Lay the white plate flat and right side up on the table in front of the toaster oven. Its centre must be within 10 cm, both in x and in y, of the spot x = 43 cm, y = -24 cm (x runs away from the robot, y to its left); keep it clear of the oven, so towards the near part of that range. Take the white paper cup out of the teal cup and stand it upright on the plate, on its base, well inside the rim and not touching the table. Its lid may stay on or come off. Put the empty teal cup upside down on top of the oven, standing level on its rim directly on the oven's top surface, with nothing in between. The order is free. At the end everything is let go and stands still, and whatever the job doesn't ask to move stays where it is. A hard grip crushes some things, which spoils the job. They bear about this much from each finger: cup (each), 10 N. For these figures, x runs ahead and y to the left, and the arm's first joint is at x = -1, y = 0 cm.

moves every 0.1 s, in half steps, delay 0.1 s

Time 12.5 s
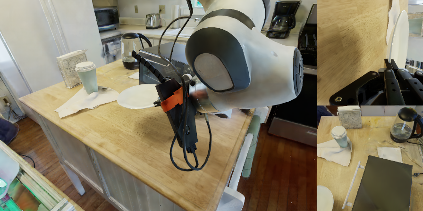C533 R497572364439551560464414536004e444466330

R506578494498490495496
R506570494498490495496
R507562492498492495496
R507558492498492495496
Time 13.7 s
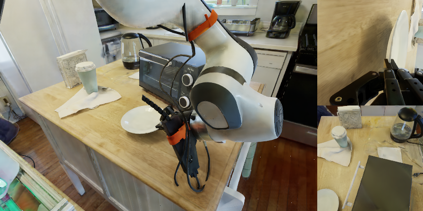C533 R497592364436551557462414535004e452479332

R503526492
R503520492
R503514492
R503508492
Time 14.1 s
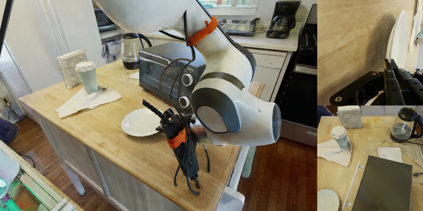C533 R497595364435551557462414535004e453480332

R503506491
R501504492
R499502496
hold
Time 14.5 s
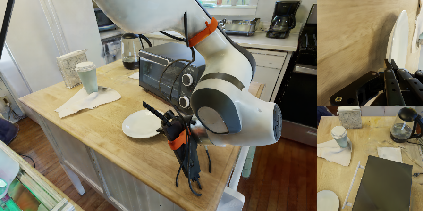C533 R497596363436553556460415535004e453480332

hold
hold
hold
hold
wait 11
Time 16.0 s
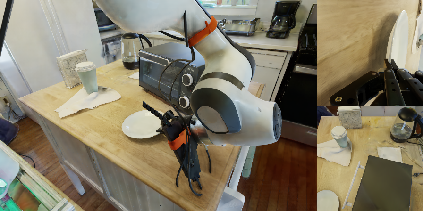C533 R497595363436553556460415535003e453480332

hold
hold
hold
R500502500500500500525
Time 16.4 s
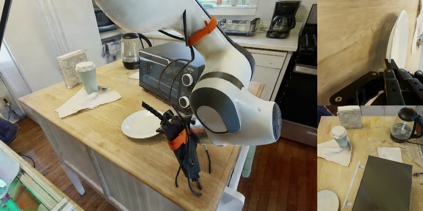C533 R497595363436553556460415535003e453480332

R500502500500500500525
R500502500500500500523
R500502500500500500514
R501502498500500500505
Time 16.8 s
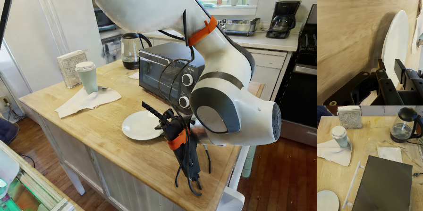C533 R497595363436553556460415535028e453480332

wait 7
R521500482
R540498465
R557476453497500497500
R566454445495500496500
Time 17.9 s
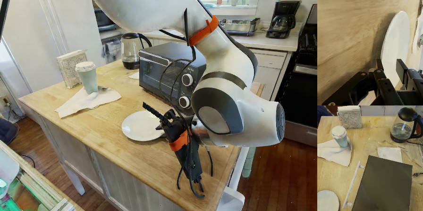C533 R500594360437555556459416536028e452479330

R546416466490498492500
R524384487483498488500
R486388521479500486540
R453402547479500486540
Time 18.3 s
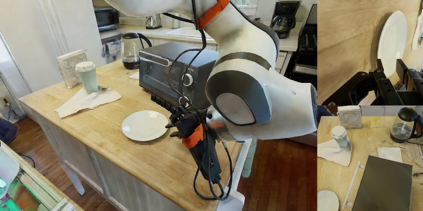C533 R507583355441561553453421538030e449474329

R429428562479502486540
R434460547484502490540
R429476545484504490540
R429482545484506490532
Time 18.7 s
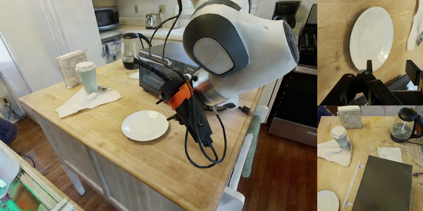C533 R500573364445568548447427543065e438460333

R425482550483506488523
R438480542486506491514
R437476545487504489506
R436472547487506489500
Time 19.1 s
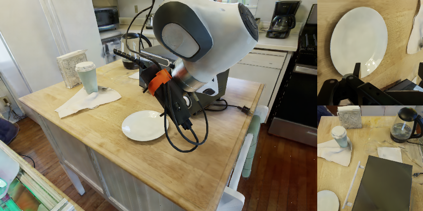C533 R491572372448574544443432546088e428452336

R430472554486506486500
R442476543487506489500
R440474549487506489500
R439474551487506489500
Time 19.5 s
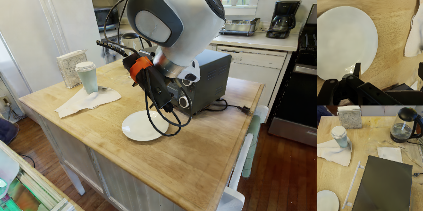C533 R482569379453579540439438550088e418446336

R433472557486506486500
R446476544489506490500
R445474548489506490500
R442472549488506487500
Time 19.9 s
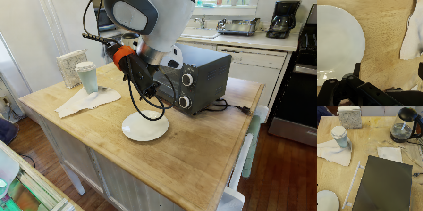C533 R473567387457583536436444553088e409441335

R437472556486506486500
R450474546489506490500
R446472549489506490500
R446472549490506488500
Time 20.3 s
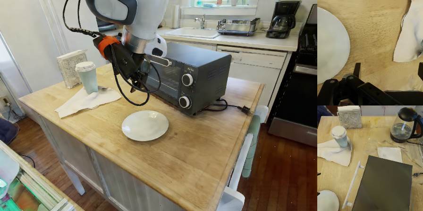C533 R465564394462587531433451555088e400438333

R439472557488506487500
R452476546490506488500
R448474549490508488500
R448472551490508488500
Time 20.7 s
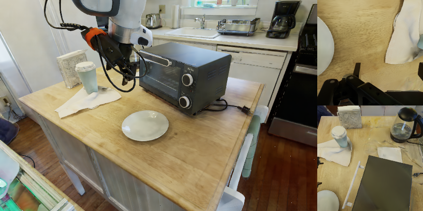C533 R456562402468591526430458557088e393436331

R441470558488508487500
R451474548491506490500
R450474550491506488500
R448474551491508488500
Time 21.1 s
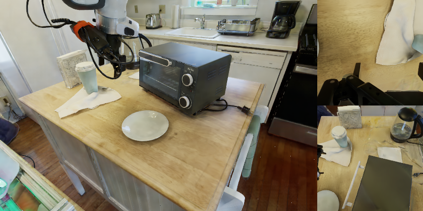C533 R448559409473594522427465559088e387435329

R442472560490508488500
R452476551491506490500
R450476552491506488500
R449478554490506488500
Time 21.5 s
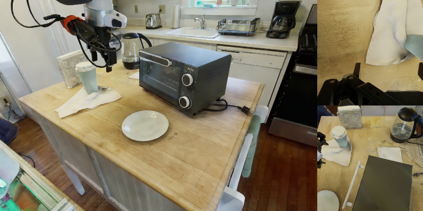C533 R440556417479596517425473561088e383435329

R442476562490508488500
R451480553491508490500
R449480558491508490500
R450480563491506488500
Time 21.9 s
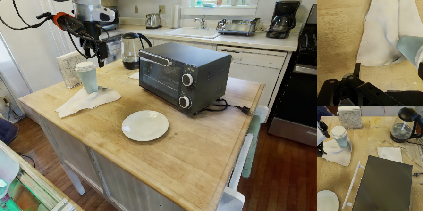C533 R431555423485598512424481562088e380435329

R444480573490506488500
R454484564493506491500
R452488570492506493500
R454496569492508493500
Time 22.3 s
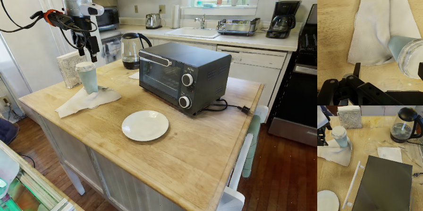C533 R422553430492599508423489563088e379435330

R456500569491508495500
R457502567491506495500
R469502557492506497500
R474502550494506500500
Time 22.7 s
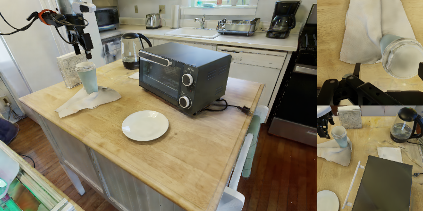C533 R416553437498600505423495563088e379435333

R478500543494508500500
R481500540493508502500
R481500536493506502500
R482500532493506502500
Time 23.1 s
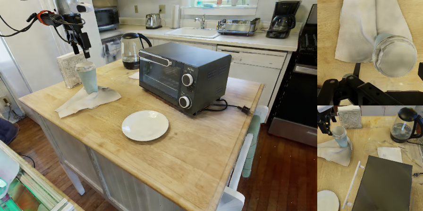C533 R413553441500600504423498564088e380436336

R483500530493506502500
R483498530493506502500
R484498528493506502500
R487498523493506502500
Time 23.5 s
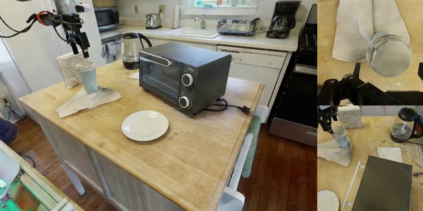C533 R411554443501600503423499563088e381436337

R491498520494506504500
R494498517494506504500
R495496515494506504500
R495496513494506504500
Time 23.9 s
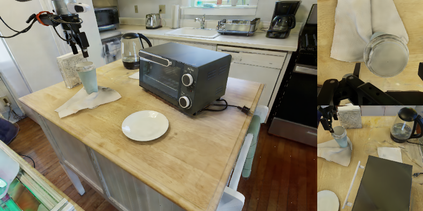C533 R411554444502600502423500563088e382436338

R495496513494508504500
R497498514497506503500
R499500510
R500502506
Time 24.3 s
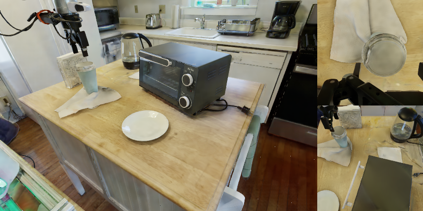C533 R410553445500600500424500565088e383437340

hold
hold
R501498496
R501498496
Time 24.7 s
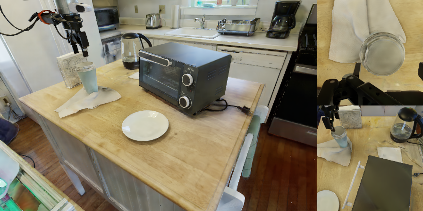C533 R410554446500600500425500566088e384437341

R501498496
R501498496
R501498496
R501498496
R501498496
R499498496
R499498496
R499498496
R499498496
R499500496
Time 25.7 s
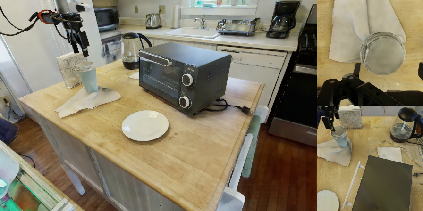C533 R410553446500600500425500566088e383437341

R499500496
hold
hold
hold
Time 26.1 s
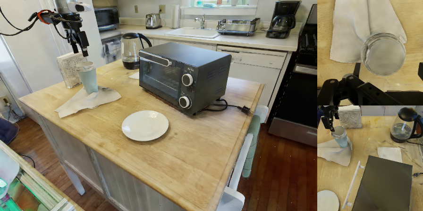C533 R410553445500600500425500566088e383437340

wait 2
R501504503500510500500
R501506503500522500500
R501510503500538500500
R502514505500548500500
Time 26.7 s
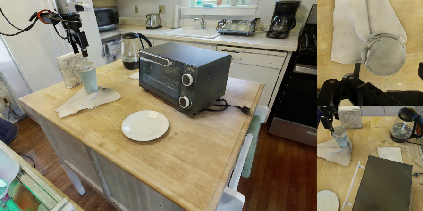C533 R410553445500600500430501571088e383437340

R502518505500554500500
R504520508502556501500
R505522510502556501500
R504524512502556501500
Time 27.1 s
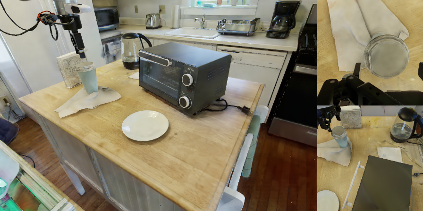C533 R410555444500600499451501587088e383437340

R503526514502558501500
R503526516502558501500
R505530517502556501500
R505532517502554501500
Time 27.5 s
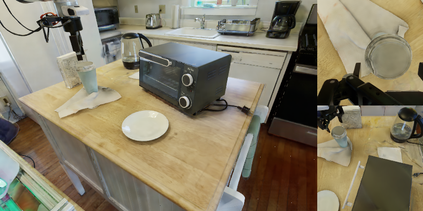C533 R410556444500600499477501597088e384437341

R505536517502538501500
R503536514502524501500
R503536514502514501500
R502534513502510501500
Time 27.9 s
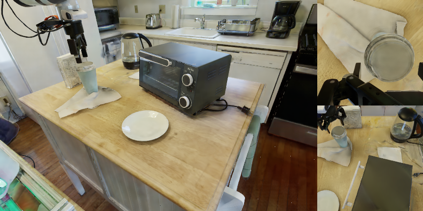C533 R411560444500600499491501600088e385437342

R502532513502508501500
R502532513502506501500
R502528513
R502522513
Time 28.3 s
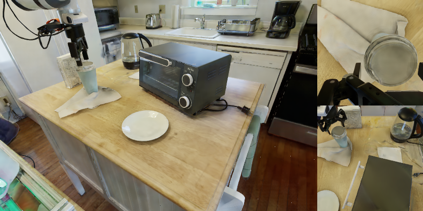C533 R411563444500600499493501600088e386438344

R502516513
R502512513
R502512513
R502512513
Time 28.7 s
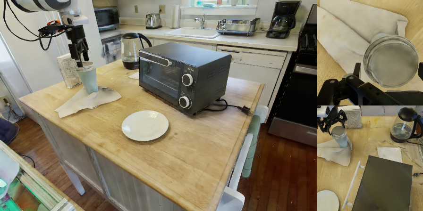C533 R411564445500600500494500600088e387438345

R500508511
R499504508
R500498506
R500496506
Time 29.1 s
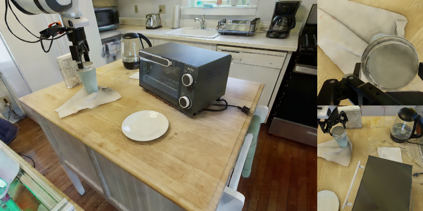C533 R411565446500600500495500600088e387439346

R501496504
hold
hold
hold
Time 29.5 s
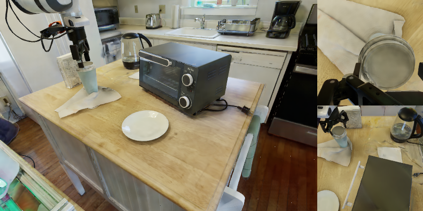C533 R411565446500600500495499600088e388439346

R499500496
hold
hold
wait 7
R500498500500500500490
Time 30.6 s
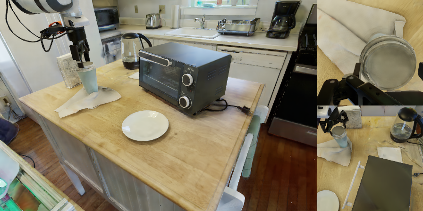C533 R411565446500600500495500600088e388439346

R500498500500500500490
R500498500500500500492
hold
hold
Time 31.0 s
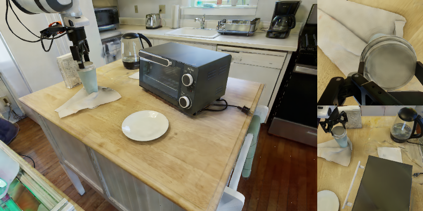C533 R411565446499600500495500600078e387438346

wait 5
R500486500
R500474500
R500446500
R501422498
R499390497
R497370497
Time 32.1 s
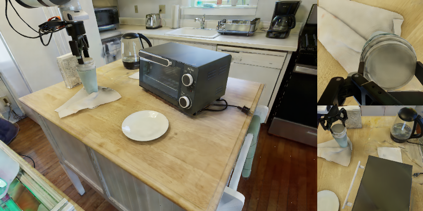C533 R412556447501600499495501600078e385438342

R495358496
R493356495
R492400497
R492444497
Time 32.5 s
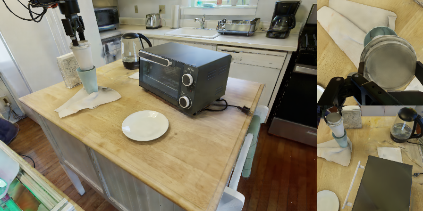C533 R412535446502600499496501600078e380436336

R494484500501496504500
R494506500501496504500
R495510502501496504500
R495510502501496504500
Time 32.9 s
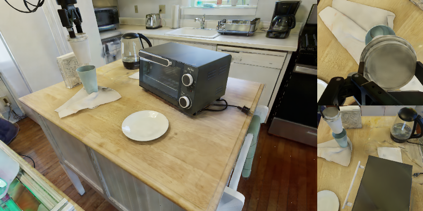C533 R412532446502600499496501600078e379436334

R495510502501498504500
R497508503
R499506504
hold
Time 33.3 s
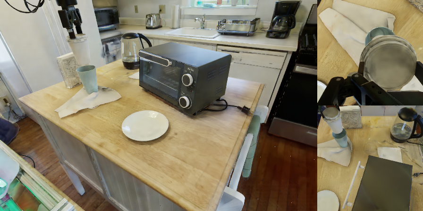C533 R411533446500600499495501600078e379436334

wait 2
R501498503
R501498503
R501498503
hold
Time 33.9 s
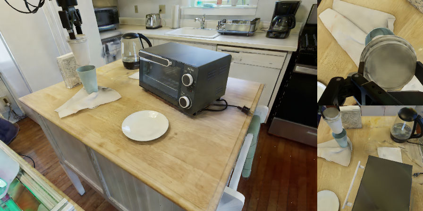C533 R411533446500600499495501600078e379436334

hold
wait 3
R521498478500508500500
R543496458500516500500
R543496456500516500500
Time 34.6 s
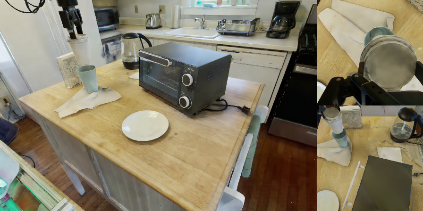C533 R413533445500600500497500600078e379436334

R552496442500520500500
R554496432501522498500
R562496422501526498500
R550496433501522498500
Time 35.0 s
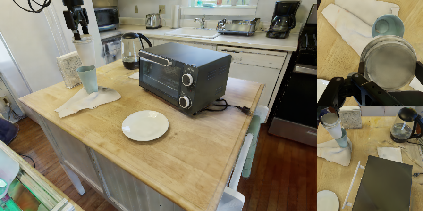C533 R422533438499600500507500600078e379435331

R552496432501524498500
R553498430501526498500
R561502424499528497500
R550502437499524497500
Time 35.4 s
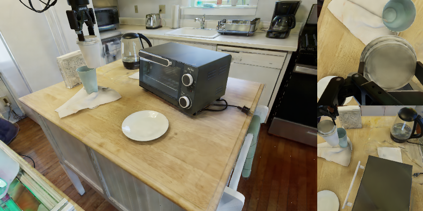C533 R430533429499600500518500598078e377435327

R551504435499526497500
R553506434499528497500
R562506429499530497500
R552506438499524496500
